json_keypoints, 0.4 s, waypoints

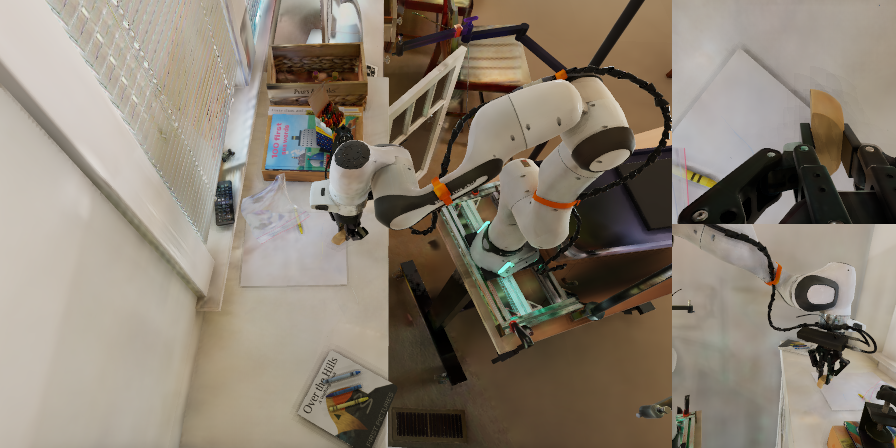R 488 -82 51, 2 0 -100, -42 91 0, 23. Camera 657 392 1080, -13 -44 -89, -96 29 0
{"arm": {"points": [486.3, -82.7, 171.1, 497.2, -102.1, 51.2, 479.2, -62.8, 51.0]}}

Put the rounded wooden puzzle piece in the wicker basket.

{"arm": {"points": [380.5, -203.3, 262.4, 395.1, -215.0, 143.5, 383.3, -198.2, 142.1]}}
